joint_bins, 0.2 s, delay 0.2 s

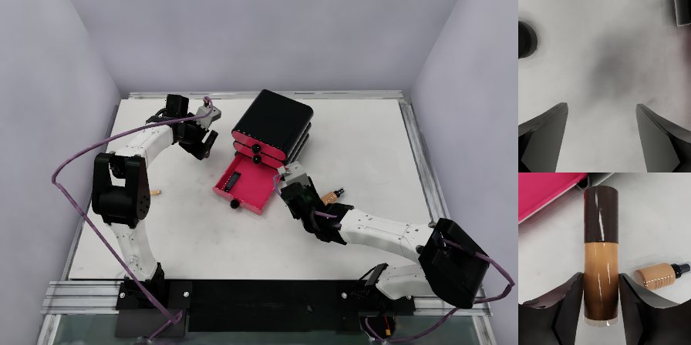R joints 53 77 38 -8 33 11, 261 -107 97, 79 13 -59, 34 -91 25, 32. L joints -8 113 83 -30 16 29, 455 214 86, 46 -34 -82, -66 -75 -5, 69. Camera -163 1 959, 51 2 -86, 1 -100 -2

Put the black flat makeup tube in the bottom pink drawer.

134 146 143 130 126 123 0 128 127 127 128 127 127 201
